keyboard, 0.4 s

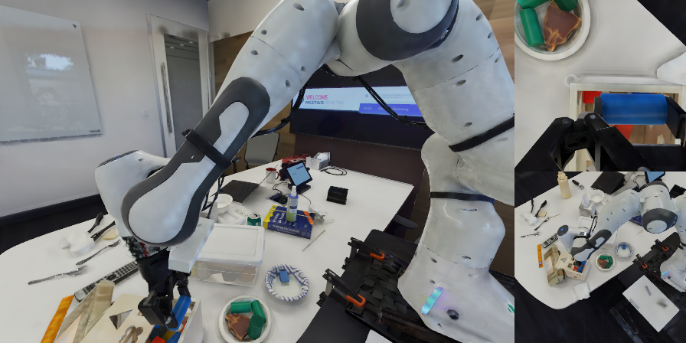R -155 431 328, 24 97 -3, -11 0 -99, 60. Camera 621, 1 32 95, 100 -3 0

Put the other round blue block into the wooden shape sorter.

> a1 f1 s1 x40
